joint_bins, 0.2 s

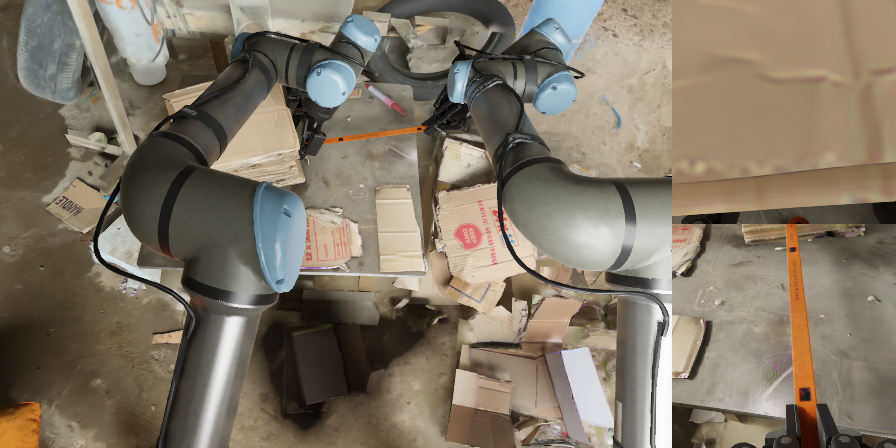R joints -84 -148 -51 -79 131 -101, 798 -187 63, -14 66 -73, 98 22 1, 15. L joints -103 -145 -51 -89 113 -123, 734 114 52, -14 45 -88, 96 29 0, 87. Camera 35 -30 923, 50 3 -87, 8 -100 1

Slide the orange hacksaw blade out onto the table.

127 134 114 145 129 141 0 128 128 128 128 128 128 254
